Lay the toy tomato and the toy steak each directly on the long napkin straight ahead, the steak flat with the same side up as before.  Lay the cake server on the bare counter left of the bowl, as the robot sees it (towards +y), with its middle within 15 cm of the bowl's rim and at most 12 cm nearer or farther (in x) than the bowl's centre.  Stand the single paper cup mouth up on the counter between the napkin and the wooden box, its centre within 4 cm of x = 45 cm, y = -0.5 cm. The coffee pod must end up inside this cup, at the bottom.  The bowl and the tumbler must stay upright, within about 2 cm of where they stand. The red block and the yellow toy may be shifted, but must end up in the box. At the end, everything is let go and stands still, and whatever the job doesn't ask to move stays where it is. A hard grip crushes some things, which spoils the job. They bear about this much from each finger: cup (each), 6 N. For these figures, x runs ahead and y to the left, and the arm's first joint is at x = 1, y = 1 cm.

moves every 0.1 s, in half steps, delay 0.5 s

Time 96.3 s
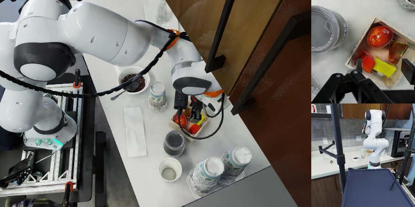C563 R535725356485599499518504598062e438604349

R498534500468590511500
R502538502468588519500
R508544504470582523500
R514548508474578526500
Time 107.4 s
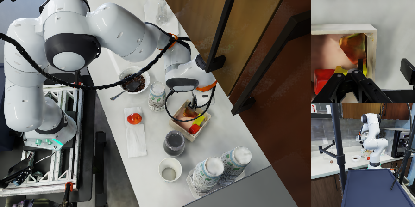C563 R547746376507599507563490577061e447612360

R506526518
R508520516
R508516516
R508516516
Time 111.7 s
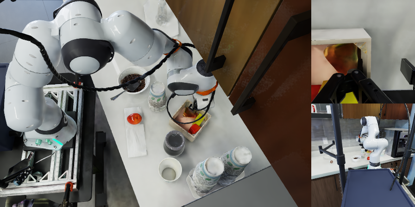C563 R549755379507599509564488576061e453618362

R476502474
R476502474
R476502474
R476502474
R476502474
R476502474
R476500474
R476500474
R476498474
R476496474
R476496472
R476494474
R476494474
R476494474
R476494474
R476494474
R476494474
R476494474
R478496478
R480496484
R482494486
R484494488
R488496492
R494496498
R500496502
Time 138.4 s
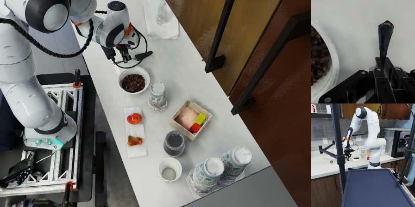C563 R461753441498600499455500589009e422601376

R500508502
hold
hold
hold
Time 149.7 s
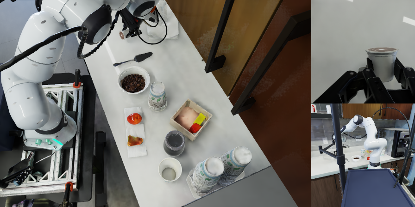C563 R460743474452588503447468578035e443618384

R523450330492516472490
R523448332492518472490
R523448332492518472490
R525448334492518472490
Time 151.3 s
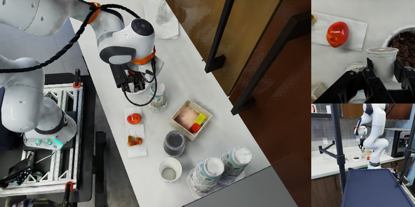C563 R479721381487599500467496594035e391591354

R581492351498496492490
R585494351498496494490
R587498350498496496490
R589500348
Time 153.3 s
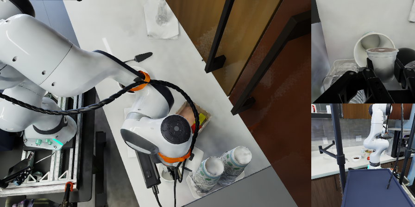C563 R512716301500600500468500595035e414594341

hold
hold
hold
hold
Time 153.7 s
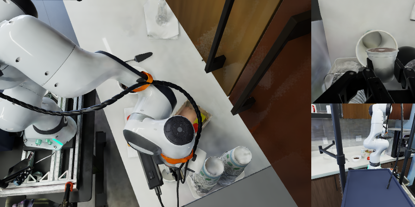C563 R513716301500600500467500595035e415594340

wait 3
R504520504
R510542506
R510564504
R512582502
R510590500
R508592500
R506580500
R504568502
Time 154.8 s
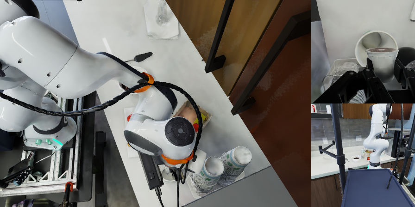C563 R513718301499600500468499595035e417595340

R504556502
R504550502
R504536504
R504524504
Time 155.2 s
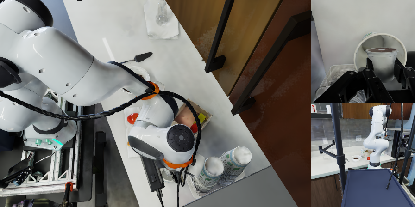C563 R513730301498600500468499595035e424598338

R504514504
R504508504
R504506506500500494514
R502506506500500496511
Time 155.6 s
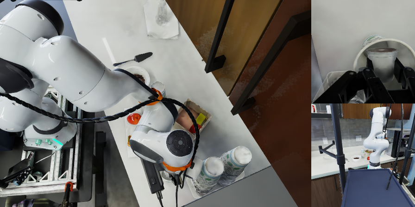C563 R513737301497600500468499595035e428600337

R500504504500500498511
hold
hold
hold
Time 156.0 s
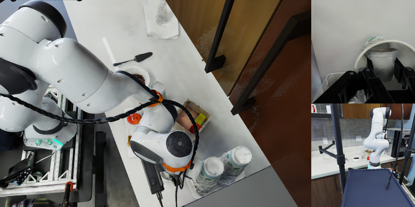C563 R514739301498600500468499595035e430601337

hold
hold
hold
hold
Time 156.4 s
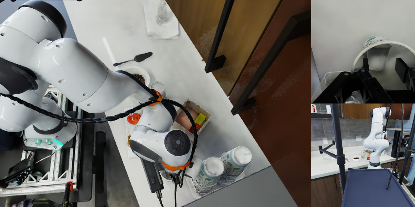C563 R514740302500600500467500595046e430601337

hold
hold
hold
hold
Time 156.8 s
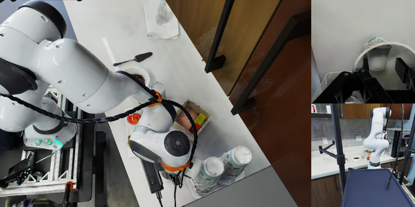C563 R514740301500600500468500595046e430601337

hold
R500474500
R500448500
R498416500500498498500
R494390502500498496500
R486406500500494482500
R478430496498490472500
R466464495501488462500
R458486495505488458500
R448498493513490456540
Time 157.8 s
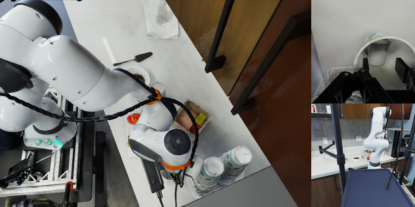C563 R515735301501600500468500595046e427599338

R446500489517492458540
R456498489513494468537
R456498485515494466528
R456498487521492462518
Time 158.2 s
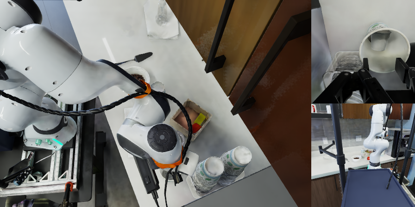C563 R515725300516599501464505593046e417595340

R458516489525492460509
R462530489527492460500
R484552496518494472500
R506574502510494484500
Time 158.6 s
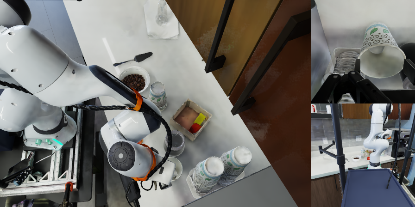C563 R509726299534594509463504593068e411594340

R520584506504494494500
R530584509
R530560503
R526536498
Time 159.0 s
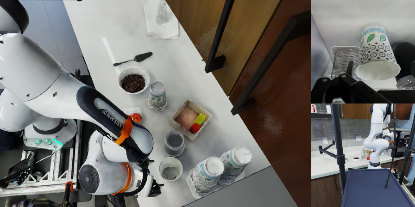C563 R502729297551583521461501592086e410594338

R524516496
R520504498
R518498500
R516498500
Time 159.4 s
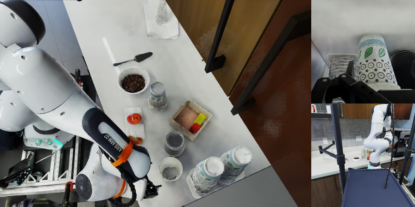C563 R501739298555580524460500592086e418596335

R514500500
R508504500
R504504500
R500504498
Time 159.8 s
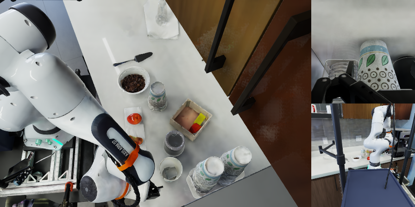C563 R502743297554581524460499591086e423598334

R498502498
hold
hold
hold
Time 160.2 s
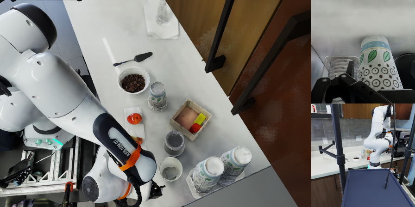C563 R504742298555580525459500591086e423598334

hold
hold
R512500506
R524502512
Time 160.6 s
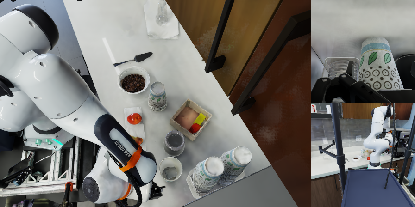C563 R504743297555580525459500591086e424599334

R532504515
R536508517
R534508515
R532510513
R530508511
R530508509
R520508504498504504500
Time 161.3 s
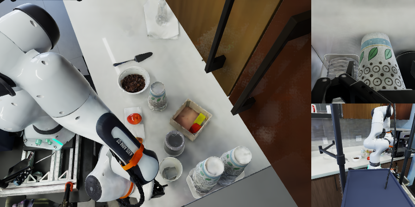C563 R507742299556579525459500591086e425599334

R512508500498506506500
R506500498498506506500
R504492498498506506500
R504484498500506506500
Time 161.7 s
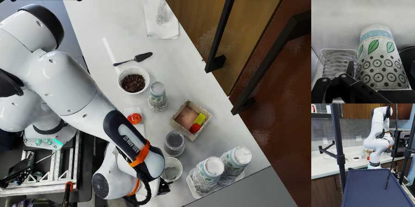C563 R512742301556579526457500590086e427600334

R502478500500504506500
R498466500500504506500
R494454500498504504500
R492446500
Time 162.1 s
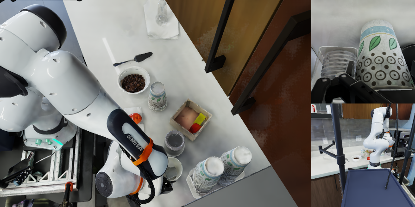C563 R514743302556579526457501590086e429600335

R488444502
R484456506
R482470506
R482482506500502506500
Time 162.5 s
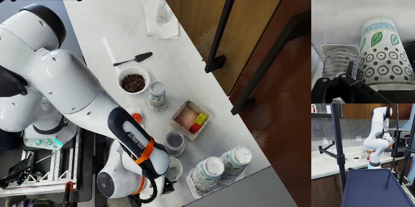C563 R515741302556579526458500591086e428600335

R482488506500502506500
R484490504500504506500
R484490504500504506500
R486490504
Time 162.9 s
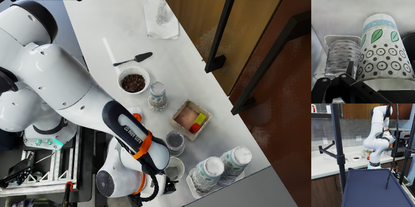C563 R516735301556579525458501591086e424598336

R492490506
R496492506
R500498504
hold
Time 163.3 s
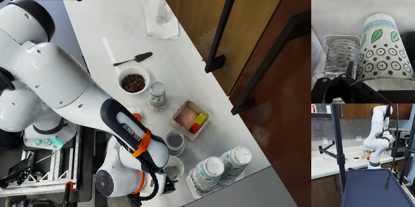C563 R515735301556579525458500591086e423597336

R500504498
R500504498
R502504496
R502504496
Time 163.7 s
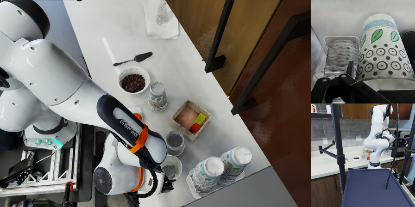C563 R514733302555580525460500591086e420597337

R502504496
R502504496
R502504496
R502504496
R480502504500490500500
R456500509500480500500
R426496527500470498500
R403486544502464496500
R397478570504470494500
R400472590504476492500
R416470611504484490500
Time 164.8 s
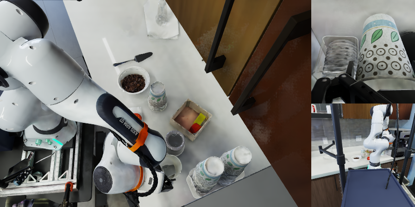C563 R513733302553581525458500591086e419596337

R432472625502490490500
R456474635502494490500
R474478638498496492500
R494482636498496492500
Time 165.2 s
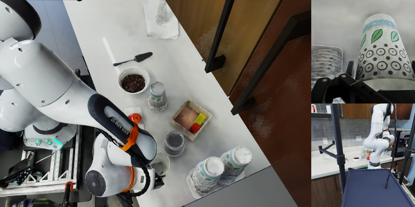C563 R501736307547583532446499584086e414595337

R508486630498498492500
R528492621498498494500
R546498611498498494500
R562502597
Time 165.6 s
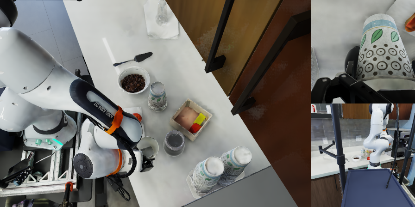C563 R492734323546581536442497582086e403592342

R578508587
R573520565
R565532549
R546544525
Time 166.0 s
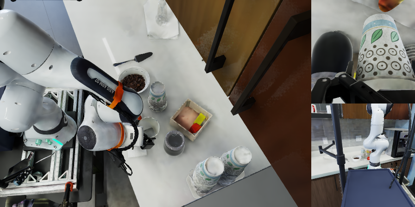C563 R494733342547581536442498581086e400591346

R530548509
R516546498
R508540496
R502528494
